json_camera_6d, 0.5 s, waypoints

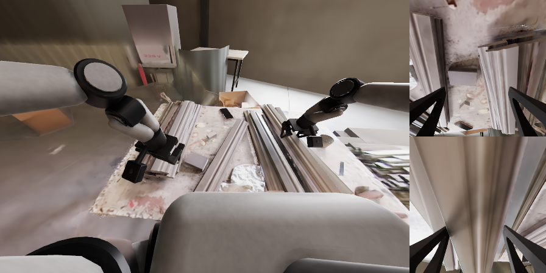R 415 -2 558, -1 55 83, -100 0 -1, 75. L -130 68 389, 4 59 81, -93 -26 24, 89. Base. Camera 510, 0 -70 -72
{"right": {"position": [0.415, -0.002, 0.558], "rotation": [0.006, 0.832, -0.555, -1.000, -0.002, -0.013], "gripper": 0.075}, "left": {"position": [-0.130, 0.068, 0.389], "rotation": [-0.352, 0.765, -0.539, -0.935, -0.262, 0.240], "gripper": 0.089}, "base": [0.000, 0.000, 0.000]}

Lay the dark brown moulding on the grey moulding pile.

{"right": {"position": [0.222, 0.014, 0.550], "rotation": [-0.333, 0.797, -0.503, -0.941, -0.247, 0.232], "gripper": 0.060}, "left": {"position": [-0.130, 0.068, 0.389], "rotation": [-0.352, 0.766, -0.538, -0.935, -0.263, 0.238], "gripper": 0.090}, "base": [0.000, 0.000, 0.000]}
